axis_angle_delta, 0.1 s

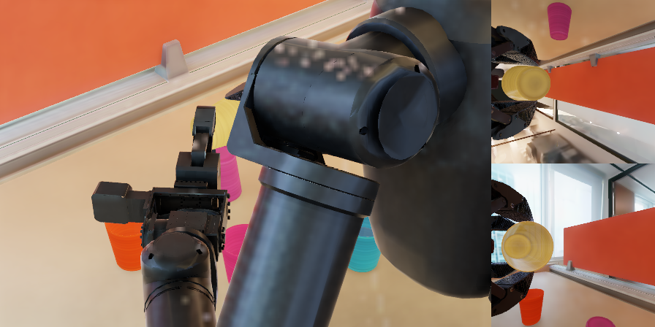R 440 -13 227, 71 71 0, 0 0 -100, 73. L 436 24 228, 71 -70 0, 0 0 100, 59. Camera -371 652 878, 62 -54 -57, -65 -76 0

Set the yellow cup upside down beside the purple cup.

right position: -0.7 -0.7 0.0; rotation: -0.28 0.61 0.74 0.1; gripper: 9.2
left position: 0.0 0.0 0.0; gripper: 1.8
